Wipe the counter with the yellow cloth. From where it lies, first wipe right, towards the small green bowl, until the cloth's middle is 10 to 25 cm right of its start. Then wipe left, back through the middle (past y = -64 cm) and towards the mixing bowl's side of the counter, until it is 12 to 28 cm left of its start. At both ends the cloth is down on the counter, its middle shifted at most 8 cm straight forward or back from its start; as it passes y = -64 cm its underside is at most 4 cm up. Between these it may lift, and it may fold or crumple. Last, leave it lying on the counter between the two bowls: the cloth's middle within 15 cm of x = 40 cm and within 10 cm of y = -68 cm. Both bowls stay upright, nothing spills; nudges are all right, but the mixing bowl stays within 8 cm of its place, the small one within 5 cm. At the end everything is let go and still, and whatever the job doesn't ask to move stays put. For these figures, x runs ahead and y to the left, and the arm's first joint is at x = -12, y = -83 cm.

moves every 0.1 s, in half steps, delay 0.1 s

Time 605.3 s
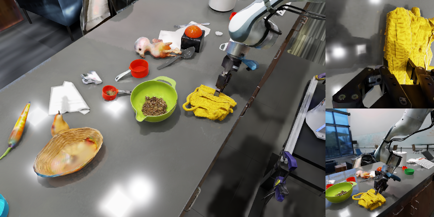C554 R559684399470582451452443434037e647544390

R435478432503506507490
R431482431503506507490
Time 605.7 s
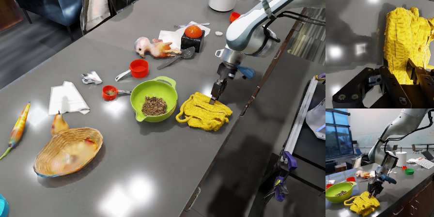C554 R552683388469582452452443433037e645544388

R429492435503506505490
R436492447503508505490
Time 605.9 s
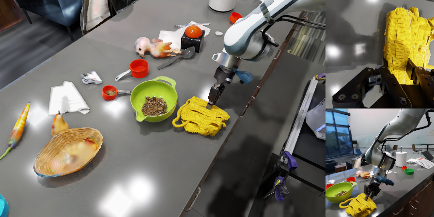C554 R548683381469582452453443433037e643545386

R441492454501508504490
R444490459501508506490
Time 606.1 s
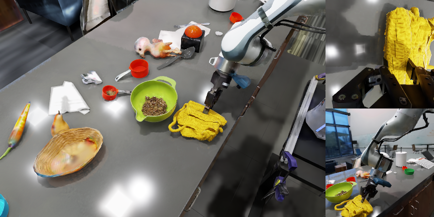C554 R544684376470582452452443433037e641546385

R453488473501506506490
R461488483503506507490
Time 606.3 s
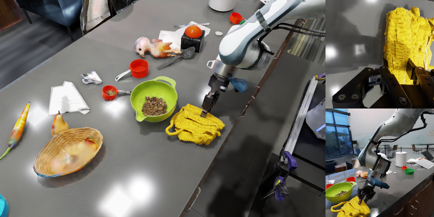C554 R541684372469582452452443433037e639546384

R470486495503506505490
R475486503503506505490
